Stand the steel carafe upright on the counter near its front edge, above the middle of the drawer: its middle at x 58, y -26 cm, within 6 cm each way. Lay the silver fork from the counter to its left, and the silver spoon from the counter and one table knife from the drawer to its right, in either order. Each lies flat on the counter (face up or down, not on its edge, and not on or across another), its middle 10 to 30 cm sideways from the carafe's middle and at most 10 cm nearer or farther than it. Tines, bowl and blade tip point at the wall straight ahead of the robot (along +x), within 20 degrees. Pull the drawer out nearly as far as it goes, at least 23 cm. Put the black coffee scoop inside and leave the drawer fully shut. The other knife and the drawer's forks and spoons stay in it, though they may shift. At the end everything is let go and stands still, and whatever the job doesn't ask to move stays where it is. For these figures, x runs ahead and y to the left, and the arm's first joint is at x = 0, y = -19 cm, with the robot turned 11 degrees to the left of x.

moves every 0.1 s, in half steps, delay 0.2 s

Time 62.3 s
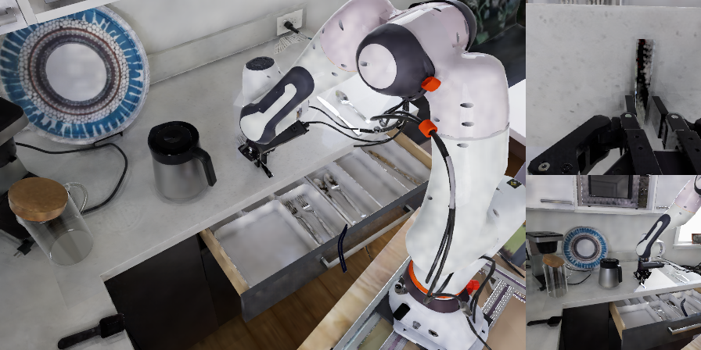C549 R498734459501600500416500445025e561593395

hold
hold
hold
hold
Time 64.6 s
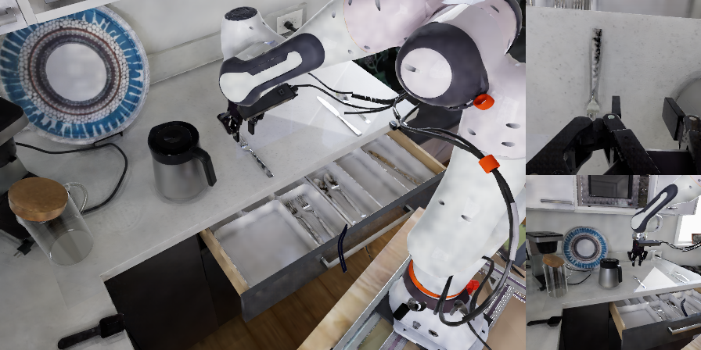C549 R487696450499600501420500440045e570581377

R454460439520470518500
R457472443523466521500
R477486459518476516500
R481494464516476516500
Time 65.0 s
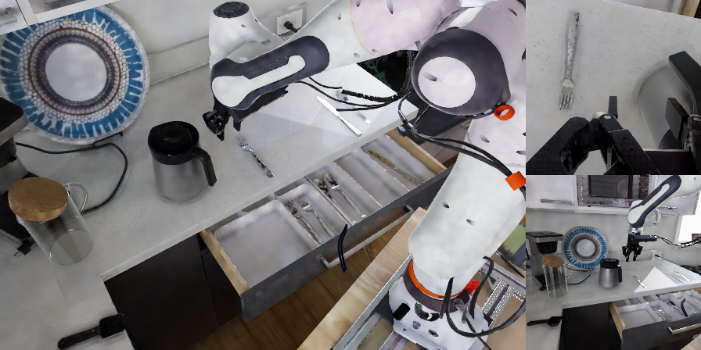C549 R477688443491599508427499431050e572579371

R482496470516478516500
R480496470516476518500
R489498473512484515500
R491496475510486513500
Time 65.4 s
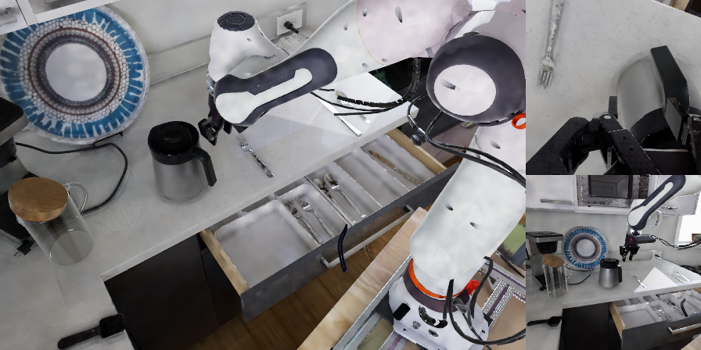C549 R472687438482597514437500422050e574577367

R491496479509488511500
R489494479509488511500
R489496479507488511500
R489496477507488511500
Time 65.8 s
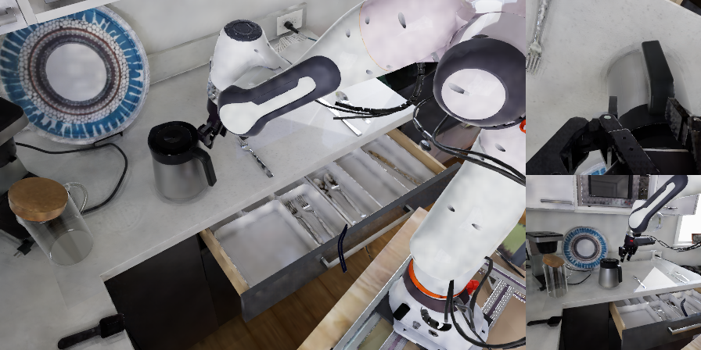C549 R470687436476596516443500418050e575577365

R491496479507488511500
R494496481507490509500
R498496484505494507500
R500496488505496505500
